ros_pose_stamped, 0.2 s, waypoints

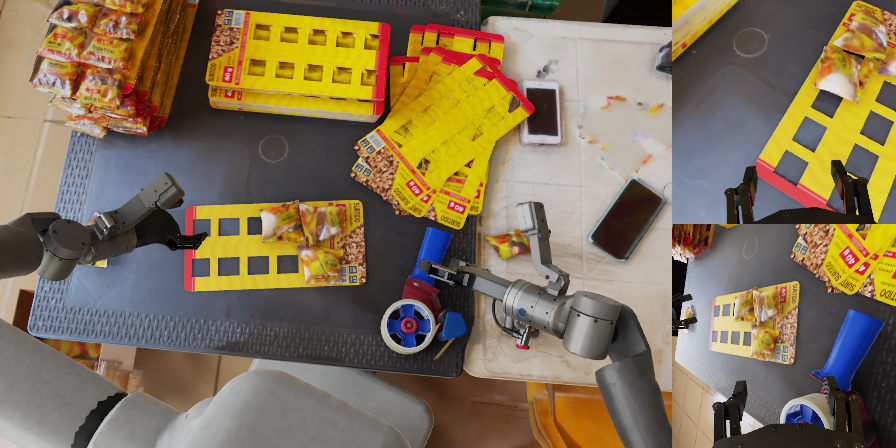R 382 -58 157, 12 78 -62, 45 -60 -66, 72. L 286 370 76, 58 -32 -75, -46 -89 1, 71. Camera 127 7 1142, 24 11 -96, 43 -90 0
right_pose: {position: {x: 0.3824, y: -0.0580, z: 0.1567}, orientation: {x: -0.880, y: -0.184, z: -0.153, w: 0.409}}
right_gripper: {position: 0.0718}
left_pose: {position: {x: 0.2861, y: 0.3699, z: 0.0763}, orientation: {x: 0.909, y: -0.221, z: 0.342, w: 0.090}}
left_gripper: {position: 0.0708}

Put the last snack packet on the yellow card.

right_pose: {position: {x: 0.3954, y: -0.1036, z: 0.1613}, orientation: {x: -0.889, y: -0.202, z: -0.210, w: 0.353}}
right_gripper: {position: 0.0724}
left_pose: {position: {x: 0.2554, y: 0.4143, z: 0.0753}, orientation: {x: 0.929, y: -0.152, z: 0.332, w: 0.063}}
left_gripper: {position: 0.0724}
